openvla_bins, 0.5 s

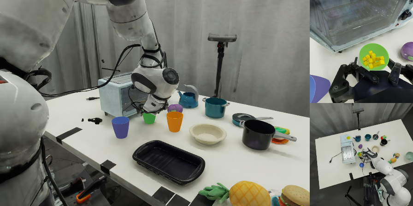R -28 55 1001, -26 44 86, 93 -12 34, 87. Camera 466, -1 -93 -37

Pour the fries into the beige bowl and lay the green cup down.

127 129 129 128 128 128 254
